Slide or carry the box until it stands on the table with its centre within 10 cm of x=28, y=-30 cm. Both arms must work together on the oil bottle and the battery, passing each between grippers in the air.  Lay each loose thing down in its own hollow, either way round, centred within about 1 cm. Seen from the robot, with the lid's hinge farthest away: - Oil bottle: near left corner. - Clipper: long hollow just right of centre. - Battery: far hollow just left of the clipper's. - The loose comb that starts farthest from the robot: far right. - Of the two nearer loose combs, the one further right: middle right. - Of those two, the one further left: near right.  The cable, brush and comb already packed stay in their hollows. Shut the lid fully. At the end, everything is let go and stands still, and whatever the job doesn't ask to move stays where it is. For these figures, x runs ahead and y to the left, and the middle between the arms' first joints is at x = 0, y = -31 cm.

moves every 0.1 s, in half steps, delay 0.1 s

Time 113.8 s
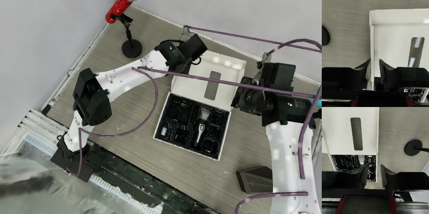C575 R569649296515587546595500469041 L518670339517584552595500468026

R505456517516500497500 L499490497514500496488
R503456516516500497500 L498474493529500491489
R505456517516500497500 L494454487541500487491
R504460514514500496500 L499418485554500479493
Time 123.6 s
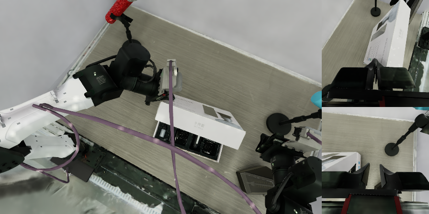C575 R589649266530550581594499466036 L509637295586550491491498400000

R494490498499494504500 L494532464504490506500
R496486501 L496536458504490506500
R497484501 L500538464505488504500
R497484501 L500540470505488504500
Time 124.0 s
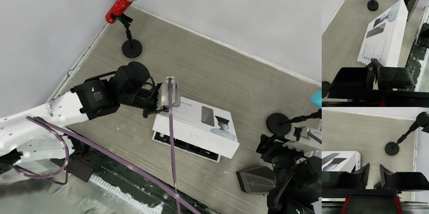C575 R589650265528552581595499468036 L507642286584554493493498400000

R497484501 L501546466504488506500
R500488500 L504548472505486504500
R501496498 L505540480506488502500
L504552478504488501500
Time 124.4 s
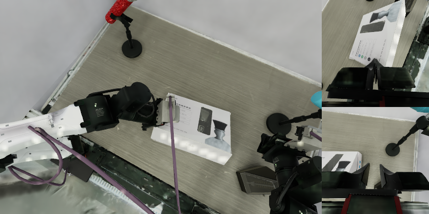C575 R589648266526551582595500469036 L505651277581559495495498400000

L509554482504486499500
L509546486504488499500
L512552485504488499500
L517546493505488498500
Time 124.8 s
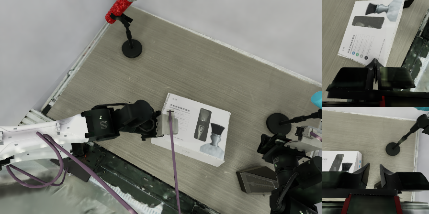C575 R589648265526552581595501469036 L503660272578563496498497400000

L517552495505488498500
L516552497504490499500
L518548504505492498500
L517542506503492497500
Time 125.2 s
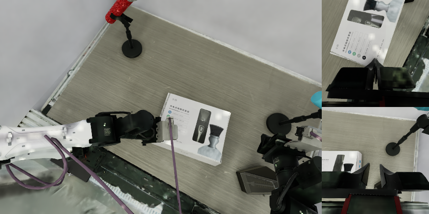C575 R589648265526552581595501469036 L502666269577564499500498400000

L516532508504494495500
L516526508504496495500
L516524508504496495500
L517526506503496497500
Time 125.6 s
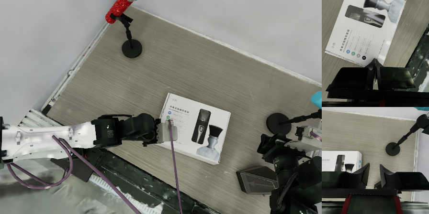C575 R589648265526552581595501469036 L502671269577564501502499400000

L513526505
L513526505
L511526506
L513522507
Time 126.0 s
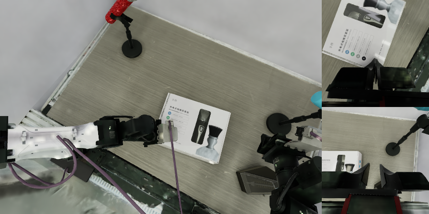C575 R589648265526552581595501469036 L503674268577564501503499400000

L511518506
L511514506
L509514505
L509514505
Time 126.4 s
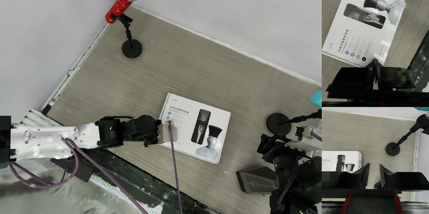C575 R589648265526552581595500469036 L503674269578563502503499400000

L509514505
L505514504
L501514504
L495514502
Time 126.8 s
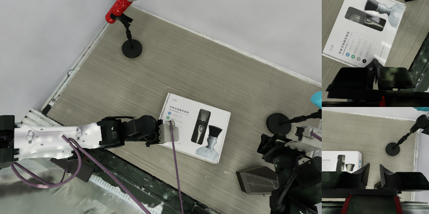C575 R589648265526552581595500469036 L505674269579561502503500400000

L492514499
L490514499
L490514499
L490514499
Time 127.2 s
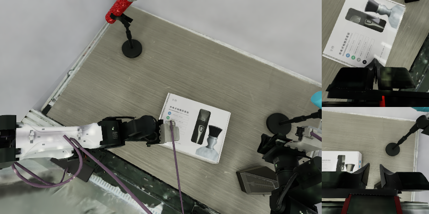C575 R589648266526552582595500469036 L506674269579561503503500400000

L490512499
L490478499
L490442499
L490400499501500504530
L494358500499502502530
L506364500501502492524
L509394499500502487500
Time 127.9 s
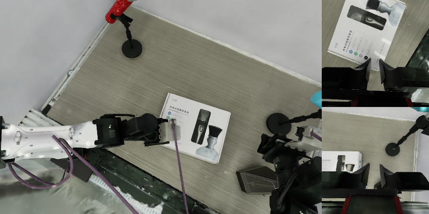C575 R589648266526551582595500469036 L504666269575566503504500400029

L499444497501502492500
L499466497
L507458498501502490500
L513454500500502487500
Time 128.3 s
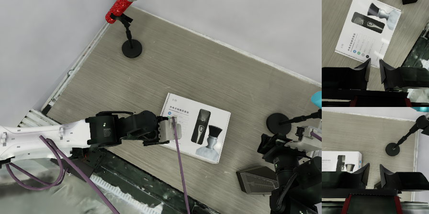C575 R589648266526551582595500469036 L502662269574567503504500400029

L515452501501502485500
L516454502501502485500
L515466501500502487500
L509484499500502494500
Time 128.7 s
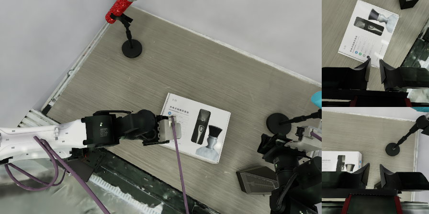C575 R589648266526551582595500469036 L503658269577564504504500400029

L505498498
L504500499
L504500501
L504500501
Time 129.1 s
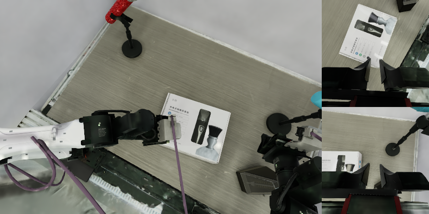C575 R589648266526551582595500469036 L504657269577563503504500400029

L504500501
L504500501
L504500501
hold
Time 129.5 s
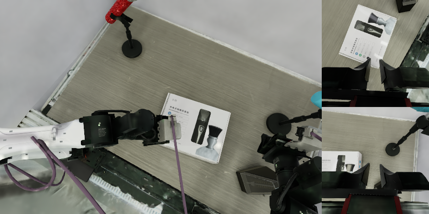C575 R589648266526551582595500469036 L504656269578563503503500400029

hold
hold
hold
hold
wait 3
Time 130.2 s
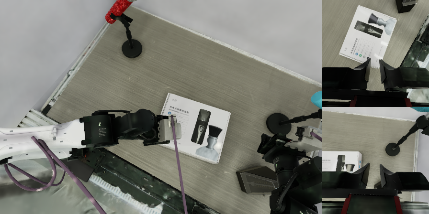C575 R589648266526551582595500469036 L504656269578563503503500400029

hold
hold
hold
hold
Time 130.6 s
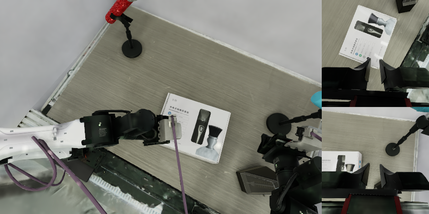C575 R589648266526551582595500469036 L504656269578563503503500400029

hold
hold
hold
hold
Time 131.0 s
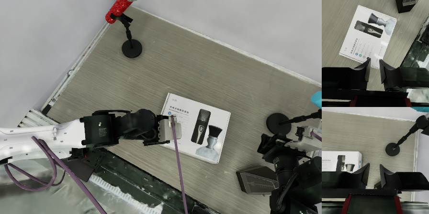C575 R589648266526551582595500469036 L504656269578563503503500400029

done
